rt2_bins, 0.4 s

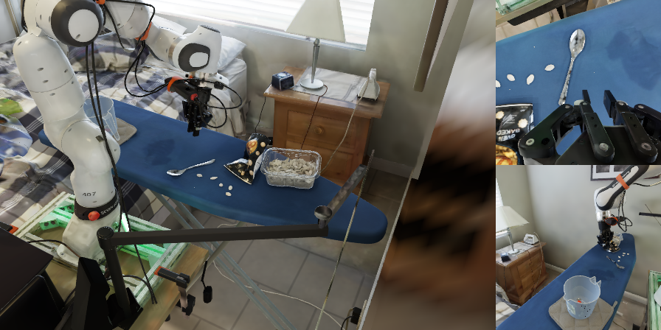R 365 -116 105, -23 12 -97, 42 91 2, 26. Camera -690 -792 914, 72 32 -61, 41 -91 0

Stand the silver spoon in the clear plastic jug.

0 121 101 94 132 137 101 179
